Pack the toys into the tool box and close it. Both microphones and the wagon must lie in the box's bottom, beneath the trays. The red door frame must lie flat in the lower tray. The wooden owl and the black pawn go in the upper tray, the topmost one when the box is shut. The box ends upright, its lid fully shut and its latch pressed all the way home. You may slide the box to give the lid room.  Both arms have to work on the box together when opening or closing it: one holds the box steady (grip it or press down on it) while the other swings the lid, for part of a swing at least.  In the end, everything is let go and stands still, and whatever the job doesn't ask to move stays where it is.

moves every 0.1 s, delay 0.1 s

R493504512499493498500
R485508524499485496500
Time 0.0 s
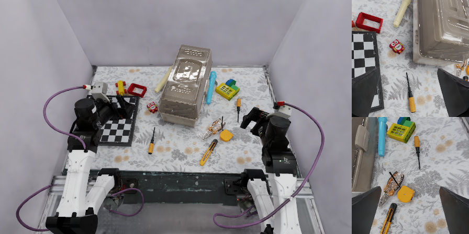C559 R578676354513539591593527475091 L441667369535531588591466476092

R479511536498479494500
R476511543499474492500
R475505545502472491500
R475500545505471491500
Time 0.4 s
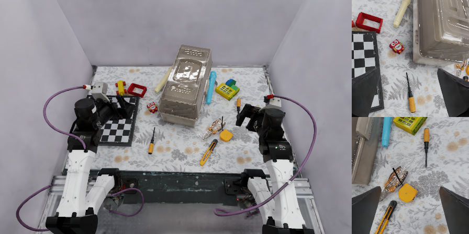C559 R572684364497548588597522492091 L441667369535531588591466476092

R475497544507471491500
R475495544508471492500
R474491545509471492500
R474485547510470492500
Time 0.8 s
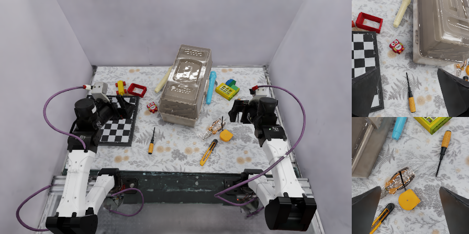C559 R565693376475555580597517518091 L441667369535531588591466476092

R475480544511472493500 L503512509501505503500
R477478540512474493500 L505524517501509505500
R478481535511476494500 L508535525502514507500
R479484532510477494500 L508536529503517508500
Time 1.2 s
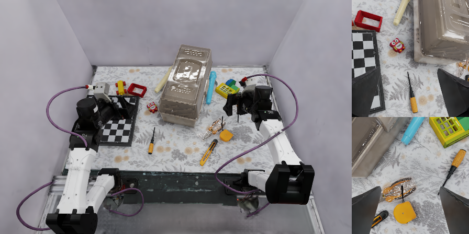C559 R561693386463555575592513536091 L441674372538535586591467473092

R479487532509477495500 L508529531507519509500
R480488531508478495500 L508522532510520509500
R479488531508478495500 L509520532512521509500
R479490530507478495500 L510520532512521509500
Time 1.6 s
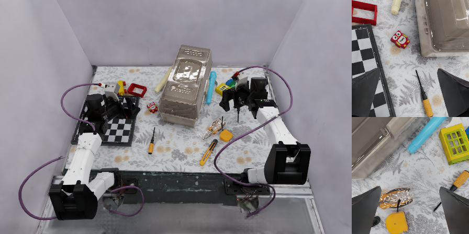C559 R556694395453556568585508552091 L443688381547541578588472461092

R479492527505478495500 L510521531512521509500
R480496525503478496500 L512521531512522509495
R480498524502478496500 L514521531512522509495
R480499521502478496500 L515519531511521508500
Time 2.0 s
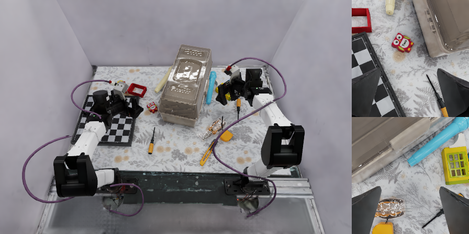C559 R552695405444558560575504566091 L445700390557544570582480446088

R480500520501478496500 L519515533512521508500
R480500519501478496500 L522508535514521508500
R481500518501479496500 L525503535514521507500
R485499511500483498500 L521498526513517505500
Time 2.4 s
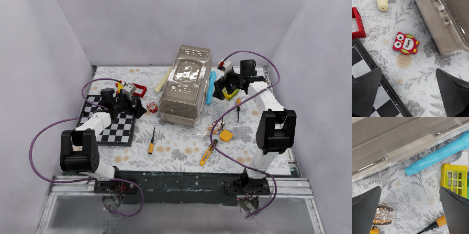C559 R547697413438561549563501578091 L449711398563547561574487434088

R486499506500485498500 L519496522511515504500
R488498504500486499500 L517495519510514503500
R488496505500487499500 L518496520509513503500
R489496505500488500500 L517497517508512502500
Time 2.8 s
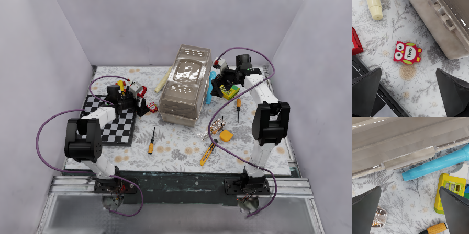C559 R545698417436564542554499584091 L453715403567548557567493426088

R490497502500489501500 L515497513507511501500
R490496500500491501500 L513494512507510501500
R490496500500491501500 L512492512507509500500
R490494501500492501500 L512492511506508500500
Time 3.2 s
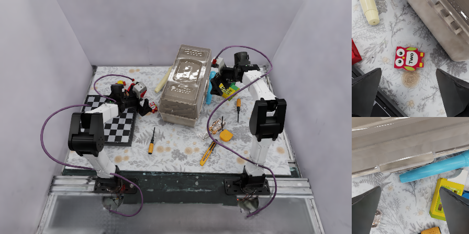C559 R544700419434566537549499587091 L455718406569549554563497422088

R491494502500492502500 L513493510505508500500
R492495501500492502500 L513494509505508500500
R492495499500493502500 L511493507504507499500
R492494498500494502500 L509492505504506498500
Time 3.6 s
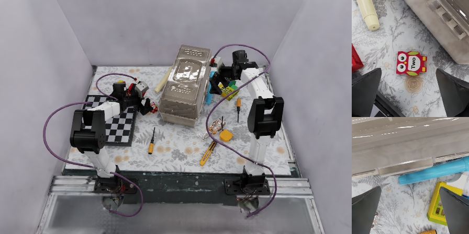C559 R543700420434566535546499589091 L457719408569550552561499421088

R493494497500495503500 L508490504503505498500
R494493498501496503500 L508489504504505498500
R494493498501496503500 L508489504504505498500
R493493498501496503500 L508489503503505498500
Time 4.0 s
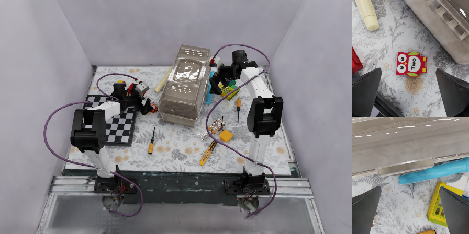C559 R543700420433566534545499589091 L457719408570549552560499420088

R495493498501497503500 L507490503503505498500
R496495499 L505494501502503498500
R498498499 L503499499
L501502498
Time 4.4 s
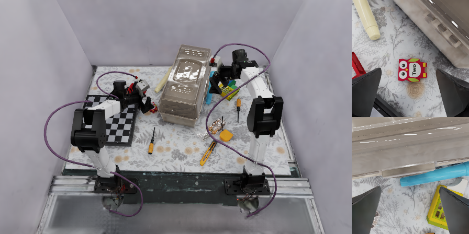C559 R541699420431564533543500590091 L459716409573546551557501418088

L500503498
L499502499
L499502499
L499502499
L499502499
L499502499
L499502499
L499502499
L499502499
L499502499
L499502499
L499502499
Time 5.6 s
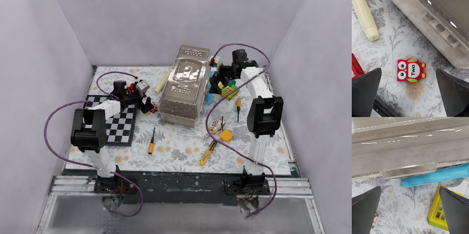C559 R541699420430564532542500591091 L459716409573546550557500418088

hold
hold
hold
hold
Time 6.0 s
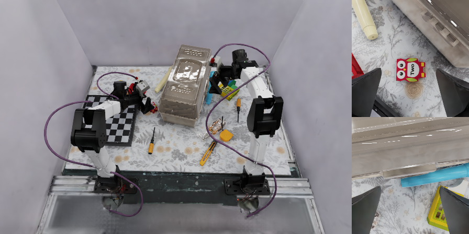C559 R541699420430564532542500591091 L459716408573546550557500418088

R495508499500498499500 L503508501500499500495
R491516499500496499500 L506515502500499500495
R487519500500496499500 L508524503
R487521501500497499500 L508527505
R491521502 L506520506
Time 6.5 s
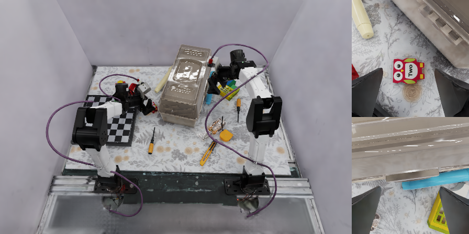C559 R537700419429564530539499592091 L461724408574547549556498417083

R496518502 L503515507
R500514503 L502510507502498501500
R503512502 L501510506
R503512502 L501509504
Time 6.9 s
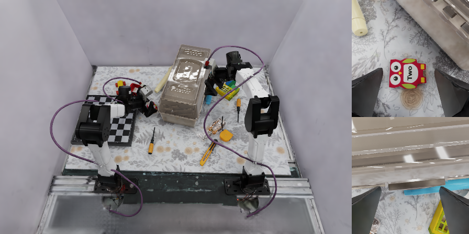C559 R535701419429564530538499593091 L462727409573546550557499418083

R503512501 L500509503
R503513501 L500509502
R503512501 L500509502
R503509501 L500511501
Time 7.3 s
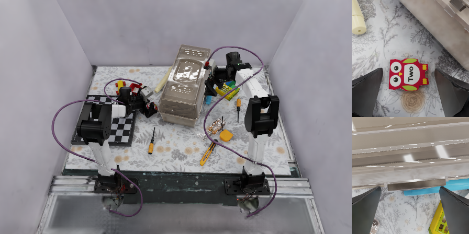C559 R535703419429564529538499593091 L462730409573546550557500418083

R503504502 L500508502
R502502501 L500505502
R502502501 L500502502
R502502501 L500500502
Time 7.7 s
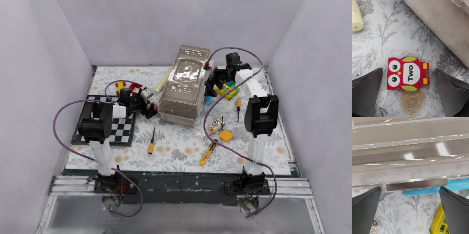C559 R536704419429564529538500593091 L462731409573546550557500418083

R502501501
hold
hold
hold
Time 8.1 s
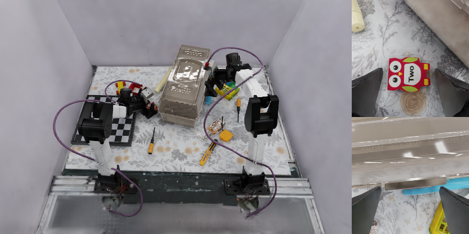C559 R536704420430565530538499592091 L462731410572547551557500418083

hold
hold
R500500502 L500500500500500500460
R501500505 L500500500500500500460
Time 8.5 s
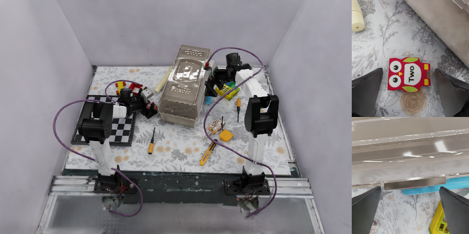C559 R536704420430565530539499592091 L462731410572547551558500418072

R501500508 L500500500500500500460
R501496511 L500500500500500500460
R499489509502495501500 L500500500500500500460
R496484506503490501500 L500500500500500500460
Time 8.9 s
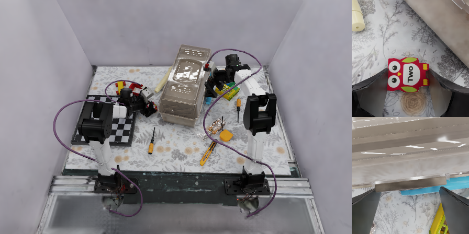C559 R537709422431566528539502592092 L462731410572547551558500418060

R493482503503487502500 L498492501
R492481502505487502500 L495483503
R492478500506490502500 L494471503
R492475499506492503500 L493459504
